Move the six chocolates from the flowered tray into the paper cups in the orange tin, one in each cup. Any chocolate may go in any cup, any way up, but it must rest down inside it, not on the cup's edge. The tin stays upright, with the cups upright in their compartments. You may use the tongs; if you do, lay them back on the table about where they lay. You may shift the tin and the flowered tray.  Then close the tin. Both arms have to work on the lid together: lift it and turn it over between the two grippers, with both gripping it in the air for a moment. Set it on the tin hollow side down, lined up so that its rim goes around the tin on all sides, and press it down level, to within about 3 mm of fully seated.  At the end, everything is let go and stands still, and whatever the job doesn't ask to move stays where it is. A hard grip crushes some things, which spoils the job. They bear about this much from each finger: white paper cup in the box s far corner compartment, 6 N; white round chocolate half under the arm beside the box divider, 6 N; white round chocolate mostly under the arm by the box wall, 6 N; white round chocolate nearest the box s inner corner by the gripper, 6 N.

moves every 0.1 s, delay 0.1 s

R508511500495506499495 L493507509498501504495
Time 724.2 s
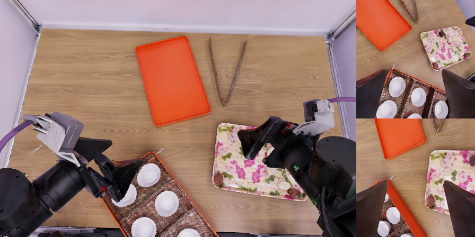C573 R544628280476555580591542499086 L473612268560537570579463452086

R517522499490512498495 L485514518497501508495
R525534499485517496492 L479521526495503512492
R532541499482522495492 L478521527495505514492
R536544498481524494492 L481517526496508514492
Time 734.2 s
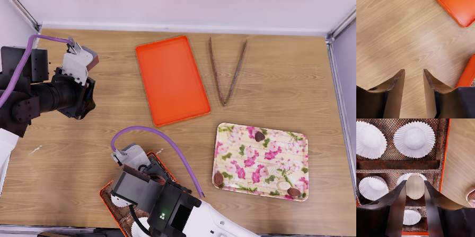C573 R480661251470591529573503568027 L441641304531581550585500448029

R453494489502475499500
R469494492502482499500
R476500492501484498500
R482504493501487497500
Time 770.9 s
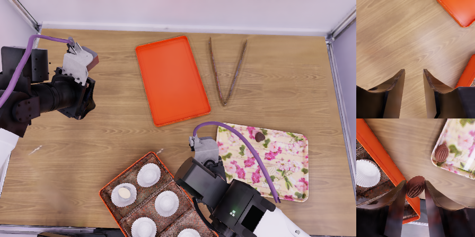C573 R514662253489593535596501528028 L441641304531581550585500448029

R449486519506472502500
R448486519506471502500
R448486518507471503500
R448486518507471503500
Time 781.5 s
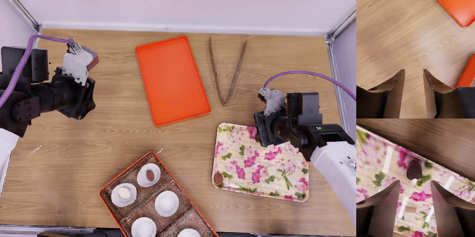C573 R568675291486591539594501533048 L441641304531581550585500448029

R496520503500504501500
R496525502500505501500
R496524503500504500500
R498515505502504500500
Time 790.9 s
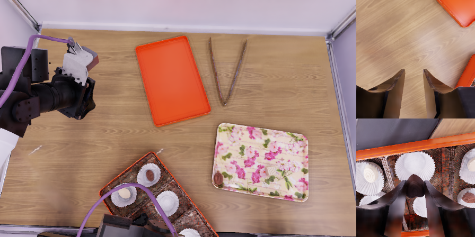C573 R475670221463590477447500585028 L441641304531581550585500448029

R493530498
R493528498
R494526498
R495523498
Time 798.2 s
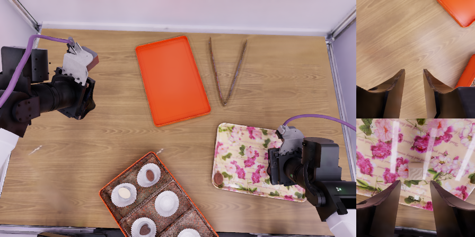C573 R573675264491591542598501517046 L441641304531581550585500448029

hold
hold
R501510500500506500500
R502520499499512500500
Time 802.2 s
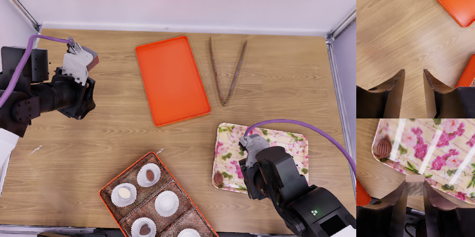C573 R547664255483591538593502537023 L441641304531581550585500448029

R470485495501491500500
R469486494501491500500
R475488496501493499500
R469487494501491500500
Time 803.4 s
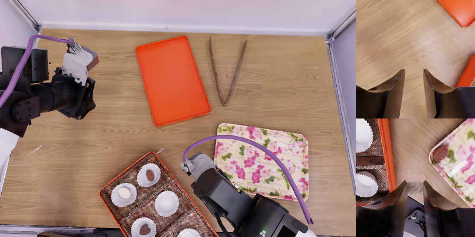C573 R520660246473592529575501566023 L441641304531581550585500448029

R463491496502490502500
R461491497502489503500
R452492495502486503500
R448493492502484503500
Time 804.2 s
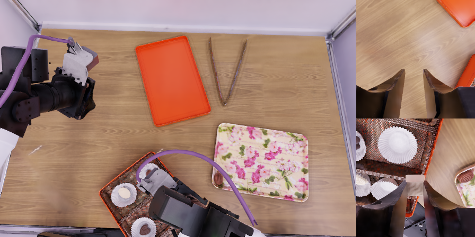C573 R501662241468592523560501580023 L441641304531581550585500448029

R473500498501491503500
R478500500501494504500
R481499502502495505500
R482501501502496505500
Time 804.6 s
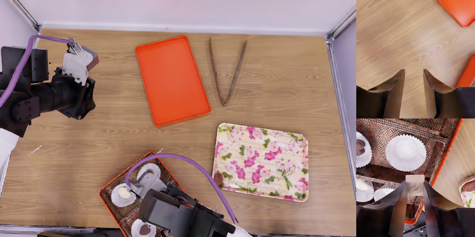C573 R497665240467592522557500582023 L441641304531581550585500448029

R485504500501496503500
R488507499500496502500
R491509499500497501500
R492510498500497500500
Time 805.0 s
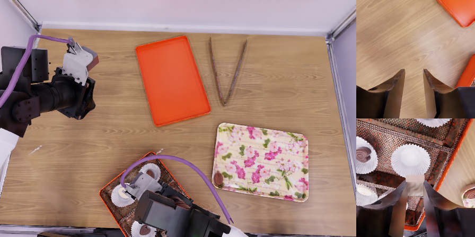C573 R494666240465591522556501583023 L441641304531581550585500448029

R492509498500497500500
R493506498500497501500
R496504499
R497502499
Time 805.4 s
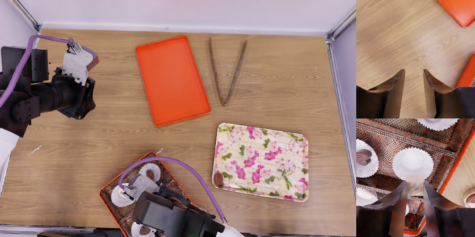C573 R493669239465591522555501584023 L441641304531581550585500448029

R497500499
R496499500
R497499499
R497499499
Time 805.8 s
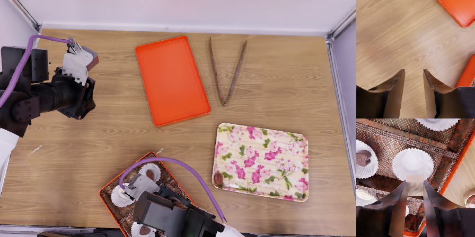C573 R492669239464591522555501584023 L441641304531581550585500448029

R498499499
R498499499
hold
hold
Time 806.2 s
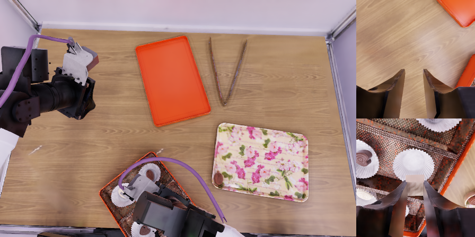C573 R492669239464591522553501584023 L441641304531581550585500448029

hold
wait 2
R497507500
R495515500
R495521501
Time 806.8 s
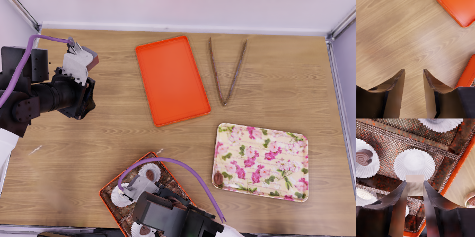C573 R491670239463590521553502585023 L441641304531581550585500448029

R497525501
R499524501
R499521502
R498517502
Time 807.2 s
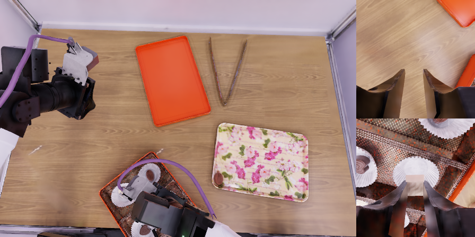C573 R490676239464591521552501585023 L441641304531581550585500448029

R499514502
R500512502
R501510501
R502508500
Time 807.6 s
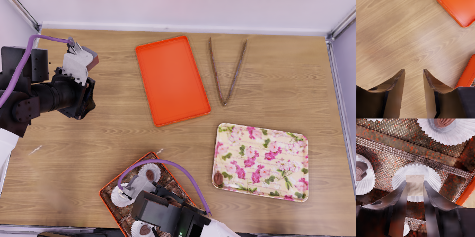C573 R489679240463590521552502585023 L441641304531581550585500448029

R503506500
R504506500
R504506500
R505506499
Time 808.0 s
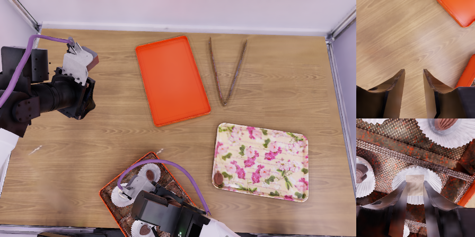C573 R489680240462590521552502585023 L441641304531581550585500448029

R505505499
R503502500499501499514
R501500501500501499509
R500499501500501500506
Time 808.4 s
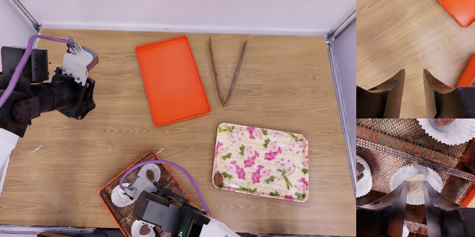C573 R490681239463591521552501585035 L441641304531581550585500448029

hold
R500498501
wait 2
R502485501
R503471502
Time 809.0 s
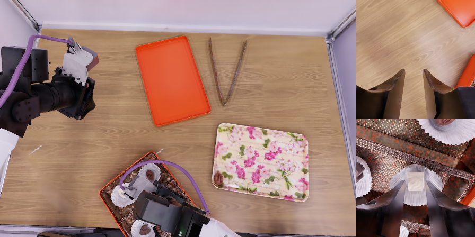C573 R490681239464591521552501585032 L441641304531581550585500448029

R505456503
R504444504
R512441506501503502505
R521445507500507501505
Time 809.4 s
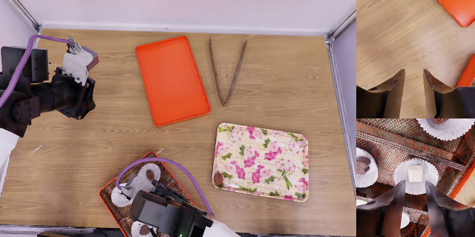C573 R490670240463591521553502585033 L441641304531581550585500448029

R534460509498514498500
R542472512496520497500
R547483514496526497500
R547487516496528497500
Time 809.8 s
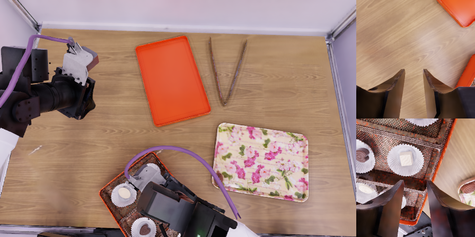C573 R498661244468592523565503576036 L441641304531581550585500448029

R547492515497529497500
R548498513497530497500
R550504512496530496500
R550506512496530496500
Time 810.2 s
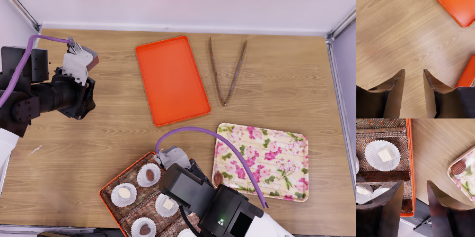C573 R510660249477593528583504555036 L441641304531581550585500448029

R548510513497530496500
R547513513497530497500
R542518510498526497500
R535518509499521497500
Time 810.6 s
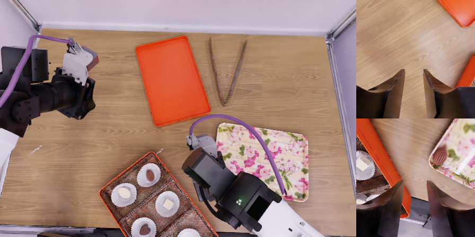C573 R523665254488595528596503529036 L441641304531581550585500448029

R526516508501516498500
R516509507502511500500
R512508507503508500500
R510508507503506500500
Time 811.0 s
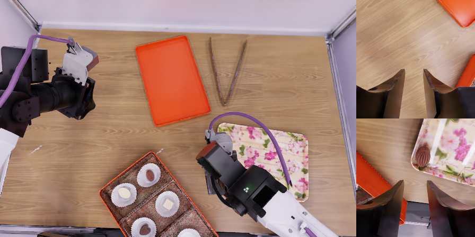C573 R528670255493596526598502518036 L441641304531581550585500448029

R509509506503504500500
R509509506503504500500
R508508505503503500500
R508507505503503500500
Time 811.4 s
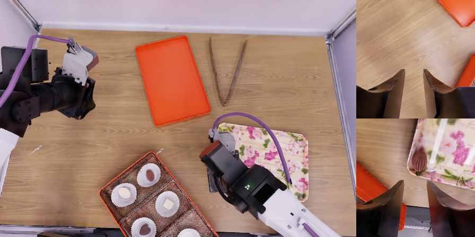C573 R530673256494596527599502515036 L441641304531581550585500448029

R508507505503502499500
R508507504502502499500
R507504504
R507503503
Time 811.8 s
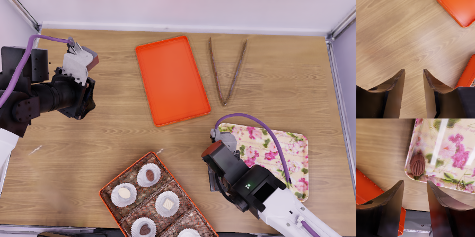C573 R531675257493596528599503514036 L441641304531581550585500448029

R506502502
R506502501
R506502501
R506502500
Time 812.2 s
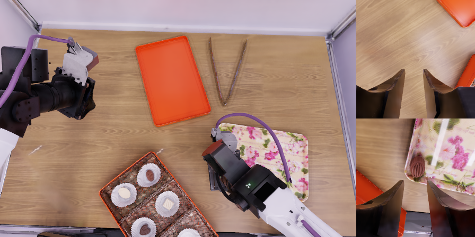C573 R531675257493596528599503513036 L441641304531581550585500448029

R506501500
R505500501
R503499501
R501498501
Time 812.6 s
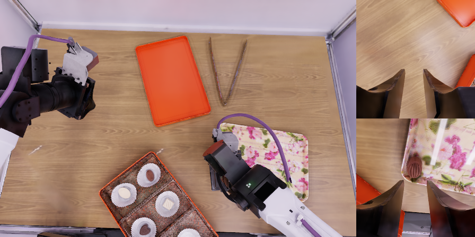C573 R532676257495596528599502512036 L441641304531581550585500448029

hold
R500498500
R499498500
R499498500
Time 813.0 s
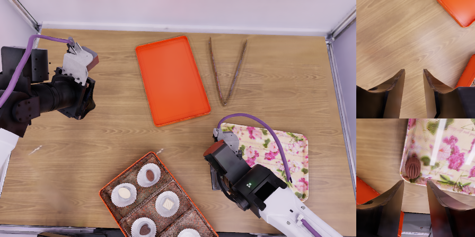C573 R532676258495596529599501512036 L441641304531581550585500448029

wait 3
R500508500500502500500
R500516500500504500500
R500521500500505500500
R499521501500505500500
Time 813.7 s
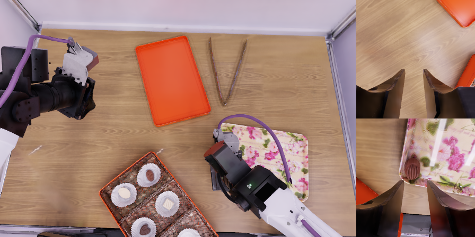C573 R533678257496596529599501512036 L441641304531581550585500448029

R497519503500505501500
R497518503500504501500
R498515502499503500500
R498514501499503500500
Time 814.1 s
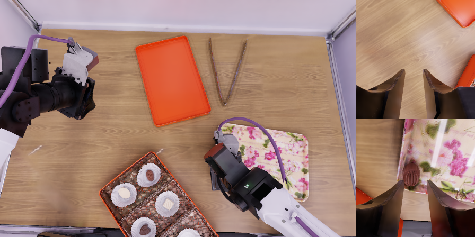C573 R533681257495595530599501511036 L441641304531581550585500448029

R498513501499503500500
R499513500499503500500
R500512500499503500500
R502511500498503499500
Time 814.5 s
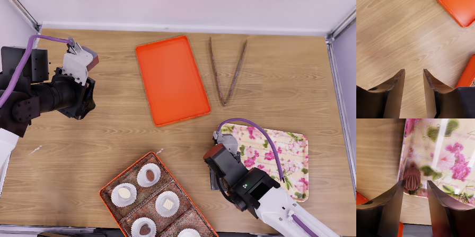C573 R532683258495595531599502511036 L441641304531581550585500448029

R504510500498503499500
R504510500498503499500
R504509499498503499500
R502508499498502499500
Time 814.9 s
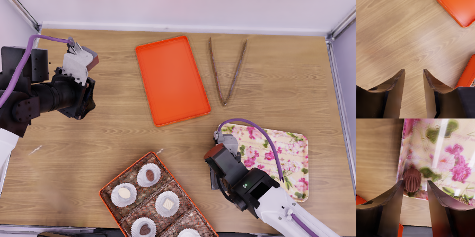C573 R533684258495595531599502510036 L441641304531581550585500448029

R502507499
R502507499498502499495
R502507499498502499495
R502506499498502499492
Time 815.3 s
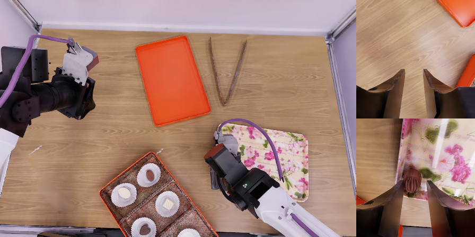C573 R533684258495595531600502510032 L441641304531581550585500448029

R501505499499502500492
R500502499499502500492
R500501500500501501492
R500501500500501500495
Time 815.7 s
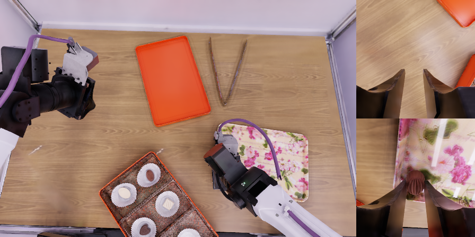C573 R533686258496595530600501509027 L441641304531581550585500448029

R500501500500500500495
R500501500500500500506
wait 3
R498487497
R497474495
R495461492
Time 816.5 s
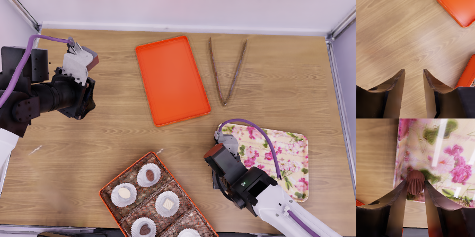C573 R534685258497596529600501508027 L441641304531581550585500448029

R492448491501497501500
R487444486502491502500
R486447479502485501500
R486456471500479500500
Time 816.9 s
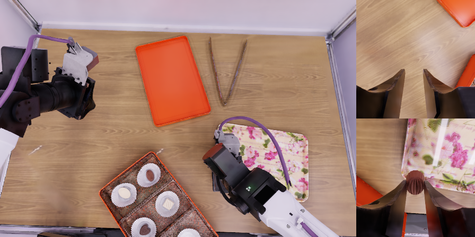C573 R530673256494595531599503511027 L441641304531581550585500448029

R485463468500475499500
R484468467500472499500 L505505490498503501500
R482469467500470500500 L511510479497506503500
R480471467501469502500 L515515468495508504500
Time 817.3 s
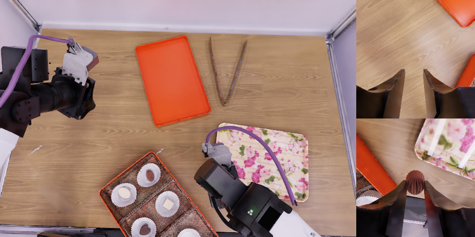C573 R526667246490595529595500533027 L441642304531582549585499447029

R480472468501469502500 L518516461495510505500
R479475467501468503500 L518513460496510506500
R478477467500468503500 L515513460496510506500
R478479467500468503500 L514516459495510507500
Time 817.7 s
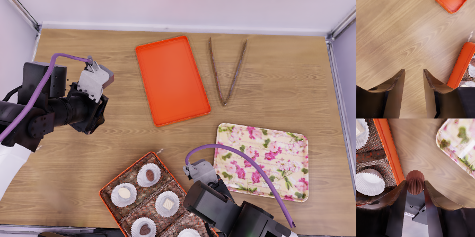C573 R521663237483595525582500557027 L448647293533585541579499439029

R478480467500469504500 L513518459494510507500
R478481467500469504500 L513518459494510507500
R478482467501469504500 L512518459494509507500
R476483467501468505500 L512518458494509508500
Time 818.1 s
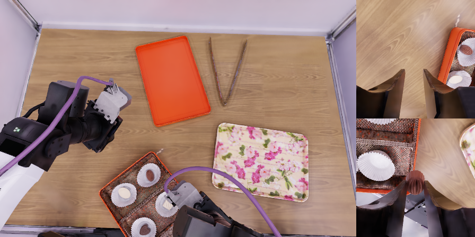C573 R517663228477595520564500577027 L454652282533588533572499430029

R475485467500468505500 L511518458494509508500
R480485477500476505500 L506513469496505506500
R479491479500479505500 L503514473496503505500
R480497481500482505500 L502514476496501504500
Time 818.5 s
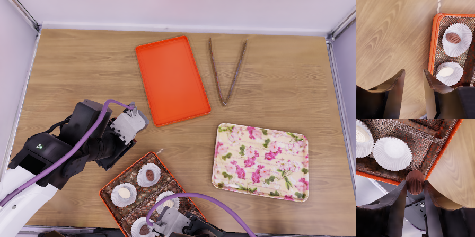C573 R513662221473595514546500589027 L459656273532591526564500423029

R479502479500482505500 L503515476496502504500
R483501483499485504500 L503511481497501503500
R488504487499489503500 L502511487
R491506490499492502500 L500510490500499502500
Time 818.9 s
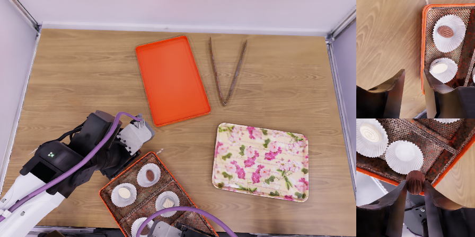C573 R509664217470594512536500593027 L461659268530593522562498421029

R493507489499492502500 L501511491
R493507489499493502500 L502510492
R493505490499494503500 L502509494
R492504491499494503500 L502508494
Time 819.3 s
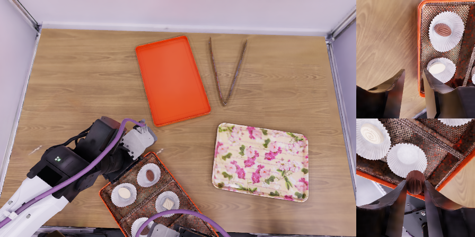C573 R509667216469594511534500594027 L461662265529593521561498421029

R493504491499494502500 L501508494501499501500
R493503492498495502500 L501507495
R494500492498495502500 L500505497
R495498493498495502500 L499503498
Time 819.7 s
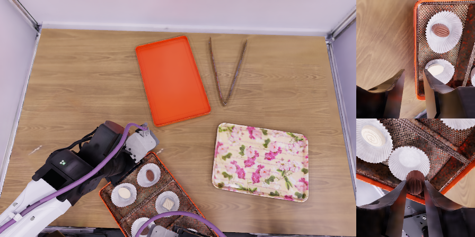C573 R508670215469594511533500594027 L462664264529593521561498421029

R495496493499495502500 L499502498
R496496493498495502500 L499502498
R497496493498495501500 L498502498
R497496494499496501500 L498502498
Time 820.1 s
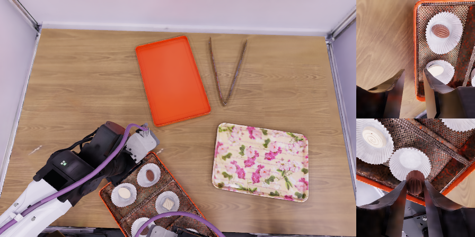C573 R508670215468594510533501595027 L462665264529593521561499421029

R497496495499497501500
R498496497
R498496500
R498496501
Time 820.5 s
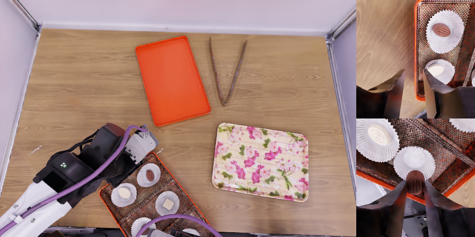C573 R507670213468594508530502595027 L462665264528593522562500422029

R498496501
R498496502
R499497501
R500498501
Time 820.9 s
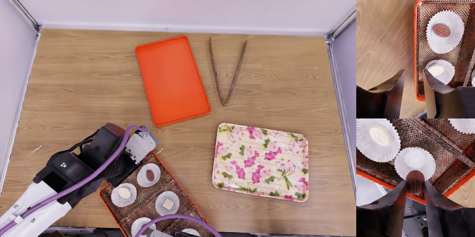C573 R507669213467594508529502596027 L462665264528593522562500422029

hold
hold
hold
hold
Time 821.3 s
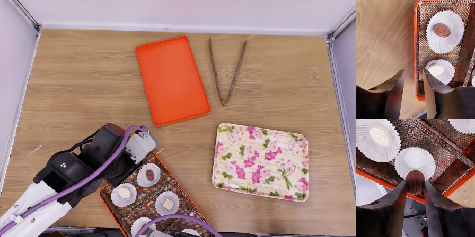C573 R507669213467594508529502596027 L462665264528593522562500422029

hold
R500508500500500501490
R500516500
R499523500
R500528500
R499527500 L501503498
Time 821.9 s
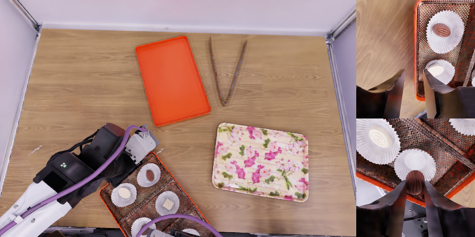C573 R507672213466594508529502596026 L462665264528593522562500422029

R497526500 L502505497
R498524500 L502510497
R499522500 L502513499
R500520500 L502515502
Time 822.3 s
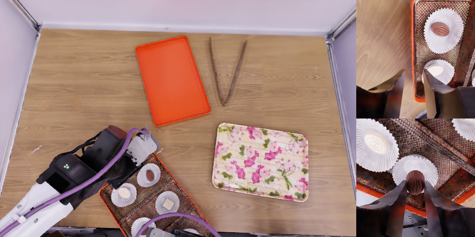C573 R506676213466594508529502596026 L462668262528594521561499421029

R501518500 L502516503
R502516500 L503514504
R503514499 L503514504
R504513499 L503511504
